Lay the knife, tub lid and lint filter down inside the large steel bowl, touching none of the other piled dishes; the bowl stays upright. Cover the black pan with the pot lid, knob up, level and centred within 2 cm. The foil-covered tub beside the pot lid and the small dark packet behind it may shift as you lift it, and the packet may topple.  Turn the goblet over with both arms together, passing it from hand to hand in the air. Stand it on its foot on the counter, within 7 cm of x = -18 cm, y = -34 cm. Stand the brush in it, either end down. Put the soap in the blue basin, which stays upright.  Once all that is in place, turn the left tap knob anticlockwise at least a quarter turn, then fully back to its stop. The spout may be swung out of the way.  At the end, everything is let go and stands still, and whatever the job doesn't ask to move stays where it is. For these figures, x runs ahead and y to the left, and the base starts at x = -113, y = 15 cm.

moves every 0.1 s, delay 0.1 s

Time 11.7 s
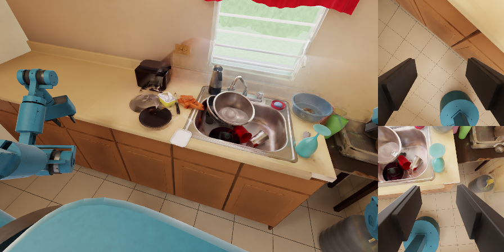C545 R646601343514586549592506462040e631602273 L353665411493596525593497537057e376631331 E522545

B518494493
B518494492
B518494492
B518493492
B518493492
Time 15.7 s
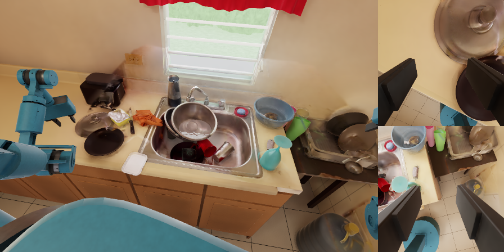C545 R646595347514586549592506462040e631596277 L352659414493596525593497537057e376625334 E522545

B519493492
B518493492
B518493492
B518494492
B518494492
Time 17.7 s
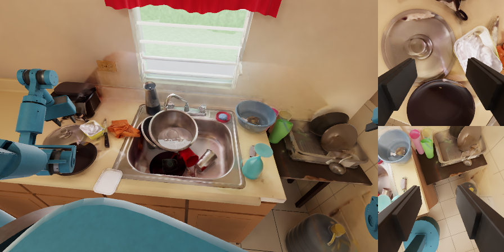C545 R648599346514586549593506463040e634601276 L354663411493596525592497538057e378629331 E522545

hold
hold
L491506501497498499500
L482513502494497499500
L471522504491495498500
L462532505488493497500
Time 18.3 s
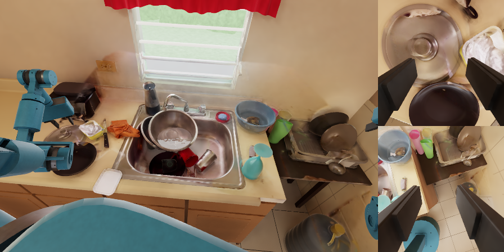C545 R648599346514586549593506463040e634601276 L348668411493598518591498542057e376626333 E522545

L474532505493496498500
L490531503
L497524501
L499515500
L500508500499500500460
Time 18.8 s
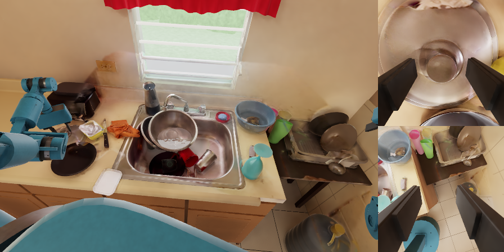C545 R648599346514586549593506463040e634601276 L339684413495599510589500546057e371619337 E522545

L500502500499500500460
L500499500500500500460
L500499500500500500469
L500500500500500500469
L500500500500500500469
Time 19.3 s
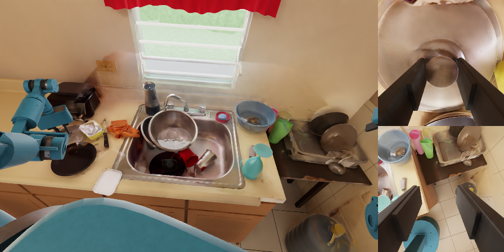C545 R648599346514586549593506463040e634601276 L339685413495599509589500546031e371619338 E522545

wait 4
L489497502
L479494503
L480478502
L485465500
L507464485501505500490
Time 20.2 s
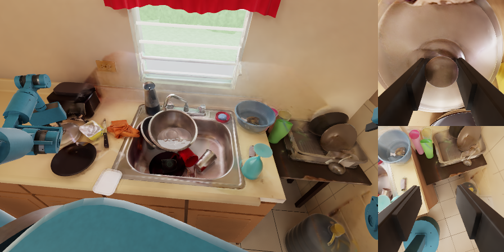C545 R648599346514586549593506463040e634601276 L332679414495600509589500546031e368615338 E522545

L529466471501511500490
L540484462500517501490
L546498459500521500490
L548503456500522500490
L549502456500522500490
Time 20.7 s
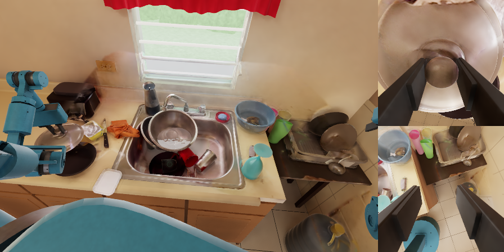C545 R648599346514586549593506463040e634601276 L351667396498599510598500518031e372629327 E522545

L546505458500520500490
L543507461500519500490
L526516477500511500490
L508524493500504500490
L502519497
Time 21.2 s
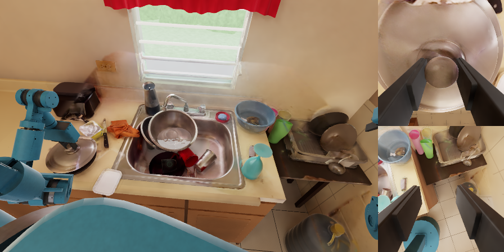C545 R648599346514586549593506463040e634601276 L371673379501599511599500488031e378643313 E522545

L500512498
L500506499500500500519
L500501499500500500519
L500500500500500500514
hold
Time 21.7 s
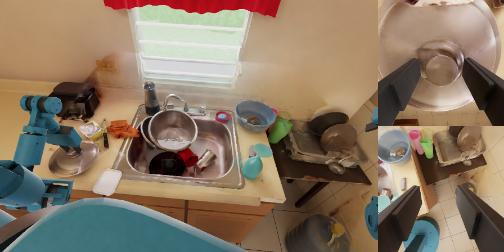C545 R648599346514586549593506463040e634601276 L371677378501599511599500487049e379644310 E522545

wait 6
L501489500
L501479500
L512482499500486500500
L524488497499473499500
L531496496498472498494
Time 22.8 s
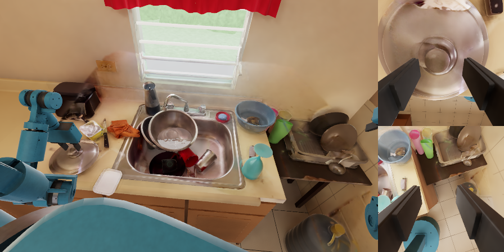C545 R648599346514586549593506463040e634601276 L374671377499600510600500503049e384644313 E522545

L532501496498471498494
L532503496499470498494e554505507
L532503495499470498500e556503505
L534503495498470498495
L533503495498470498500
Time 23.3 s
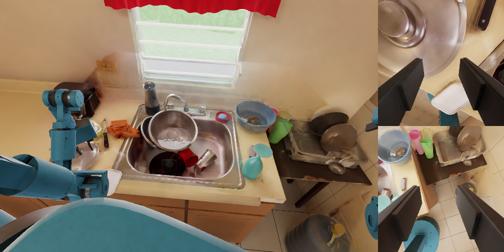C545 R648599346514586549593506463040e634601276 L390672374498600506581498559040e409646318 E522545

L533503495499470498495
L532503494498470498500
L531503495498471498495e548490499
L530503495499473498500e546489497
L524502496499480498500
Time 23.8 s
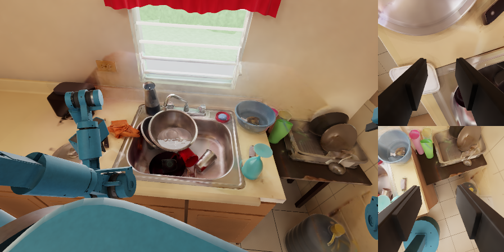C545 R648599346514586549593506463040e634601276 L406673371499600502534499594032e433644318 E522545

L517502497499486499500
L508500499499493500500
L502500500
hold
hold
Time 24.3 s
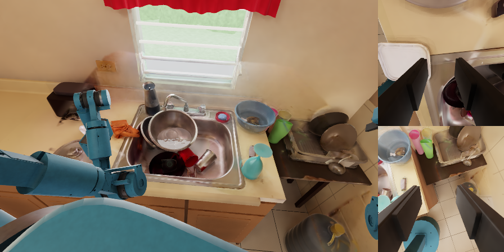C545 R648599346514586549593506463040e634601276 L412674370500600500517500598031e442641316 E522545

hold
L504507493
L509515487501501500500
L514528480
L517538475500502500500
L511532483e496515468
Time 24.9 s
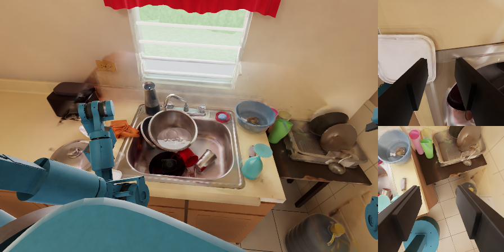C545 R648599346514586549593506463040e634601276 L417683365500600502519498598031e445645307 E522545

L503523493e487512482
L498516498
L500512499
L500506499500500500469
L500501499500500500469e493503499
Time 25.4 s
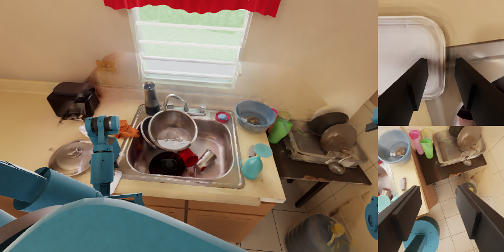C545 R648599346514586549593506463040e634601276 L418693362499600502520499598024e443649298 E522545

L501501498499500499482e494502498
hold
hold
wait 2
L501492501
L502485503
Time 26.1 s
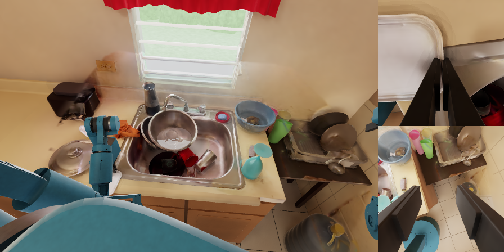C545 R648599346514586549593506463040e634601276 L418693362500600501520499598002e441650299 E522545

L509480513
L516476521e500492523
L519475525e499490526
L519476526
L515481520
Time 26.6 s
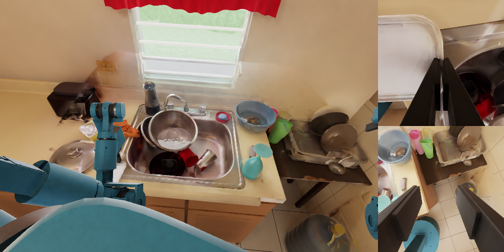C545 R648599346514586549593506463040e634601276 L425681370500600501520499598002e442646308 E522545

L510486514
L505493507e495499507
L501498502e493502501
hold
hold
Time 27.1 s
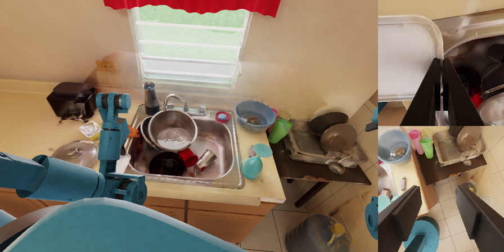C545 R648599346514586549593506463040e634601276 L429677375500600501520499598001e442643315 E522545

hold
L504499503501507501499
L508498506502513501499
L512497510502522501499
L516496513502529501499e481503509
L517495514502531501499e478502511
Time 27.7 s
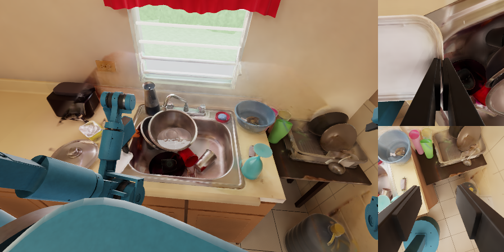C545 R648599346514586549593506463040e634601276 L434676379500600504545497589001e440643316 E522545

L516495515503533502499
L517495515503533502499
L517496515503532501499
L517496515503532501499
L517495515503533502499
